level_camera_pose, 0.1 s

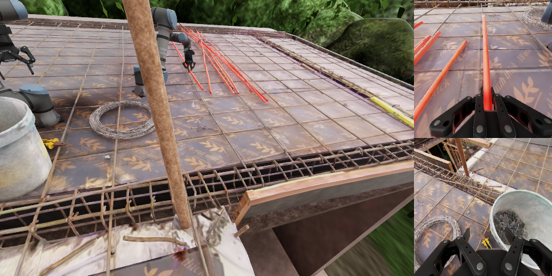R -703 371 756, 37 87 -32, -68 2 -73, 88. L -94 710 1917, 18 77 -61, -96 0 -29, 21. Camera 796, 6 62 78, 99 -10 0
R324593439537587468432502427088 L477677729518577439404500471021

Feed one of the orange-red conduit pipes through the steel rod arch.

L477677723518577439404500471000
